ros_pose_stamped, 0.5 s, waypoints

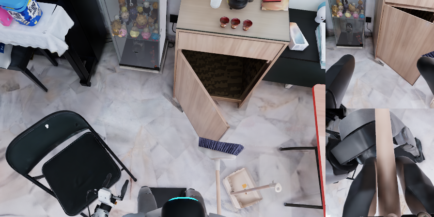R -123 -199 718, 69 31 -66, -22 -78 -59, 18. L 165 242 811, 91 -33 -23, -29 -94 18, 69. Camera 75 39 1869, 37 1 -93, 0 -100 -1
right_pose: {position: {x: -0.1228, y: -0.1995, z: 0.7179}, orientation: {x: -0.885, y: 0.215, z: -0.325, w: 0.253}}
right_gripper: {position: 0.0182}
left_pose: {position: {x: 0.1647, y: 0.2424, z: 0.8107}, orientation: {x: 0.783, y: -0.061, z: 0.596, w: 0.164}}
left_gripper: {position: 0.0688}

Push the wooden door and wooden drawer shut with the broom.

right_pose: {position: {x: -0.0823, y: -0.2130, z: 0.6977}, orientation: {x: -0.861, y: 0.244, z: -0.369, w: 0.253}}
right_gripper: {position: 0.0000}
left_pose: {position: {x: 0.1648, y: 0.2424, z: 0.8107}, orientation: {x: 0.783, y: -0.061, z: 0.596, w: 0.164}}
left_gripper: {position: 0.0692}
